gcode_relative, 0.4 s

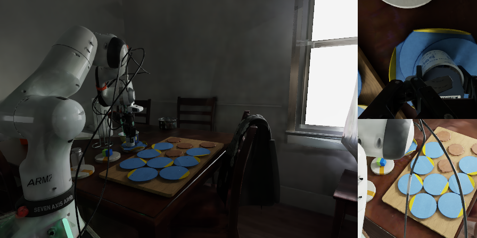R 526 446 59, 0 -1 -100, 18 98 -1, 51. Camera -123 -622 437, 69 69 -21, 70 -71 -4

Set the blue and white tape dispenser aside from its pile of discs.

G91 G1 X-58.1 Y39.5 Z30.9 A0.0 B0.0 C0.0 S11.2
